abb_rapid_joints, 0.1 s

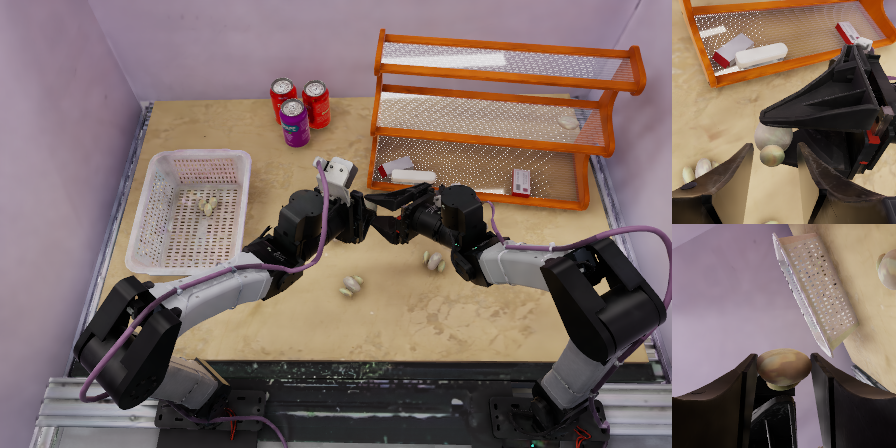R joints 30 98 43 38 -19 104, 354 9 156, 61 74 -29, -44 2 -90, 42. L joints -39 82 44 21 -2 -15, 338 27 173, 76 -58 -30, -52 -82 24, 36. Camera -158 29 963, 51 5 -86, 3 -100 -4
T_ROB_R: MoveAbsJ [30.3,98.4,43.0,38.4,-19.1,104.5], vmax, fine, tool0;
T_ROB_R: g_MoveTo 42.0;
T_ROB_L: MoveAbsJ [-38.9,81.6,43.5,21.5,-1.9,-15.0], vmax, fine, tool0;
T_ROB_L: g_MoveTo 35.6;

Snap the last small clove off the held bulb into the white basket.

T_ROB_R: g_MoveTo 0.0;
T_ROB_L: MoveAbsJ [-38.7,81.7,43.3,22.0,-1.7,-14.6], vmax, fine, tool0;
T_ROB_L: g_MoveTo 36.4;
